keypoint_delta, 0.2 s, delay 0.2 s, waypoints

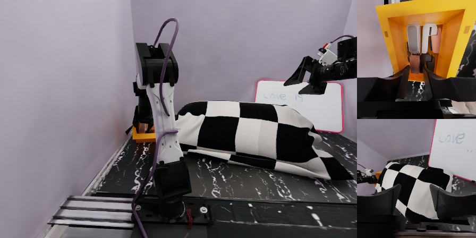R 492 133 708, -30 31 90, 90 40 17, 86. L -170 358 746, -19 89 41, 98 16 10, 37. Camera 406, 0 37 93, 100 -1 0

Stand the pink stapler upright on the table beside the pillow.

R500500500 L499500502502500500494498498
